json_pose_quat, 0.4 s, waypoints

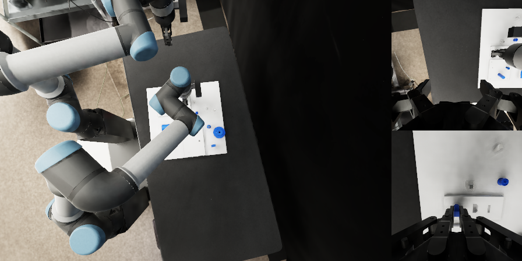R 514 260 45, 0 0 -100, -14 -99 0, 9. L 510 454 301, 0 0 -100, -15 -99 0, 85. Camera 500 -19 1081, 2 9 -100, 97 -25 0
{"right": {"position": [0.514, 0.260, 0.045], "rotation": [0.000, -0.997, 0.071, 0.000], "gripper": 0.009}, "left": {"position": [0.510, 0.454, 0.301], "rotation": [0.001, -0.997, 0.077, 0.002], "gripper": 0.085}}

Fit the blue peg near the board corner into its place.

{"right": {"position": [0.514, 0.259, 0.040], "rotation": [0.000, -0.997, 0.072, 0.000], "gripper": 0.000}, "left": {"rotation": [0.001, -0.997, 0.076, 0.002]}}
